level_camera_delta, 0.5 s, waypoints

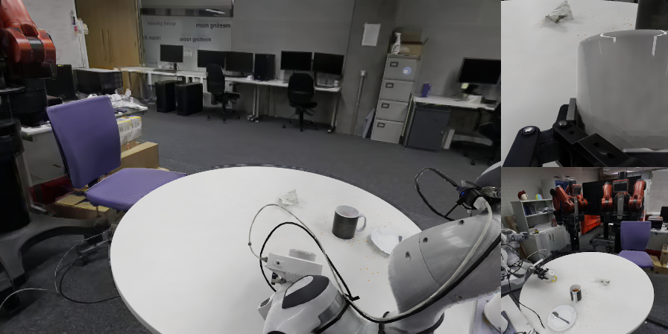R 180 618 731, 27 23 94, 96 -1 -28, 82. Camera 676, 2 38 92, 100 -5 0

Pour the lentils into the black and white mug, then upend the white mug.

R490534477483501506459
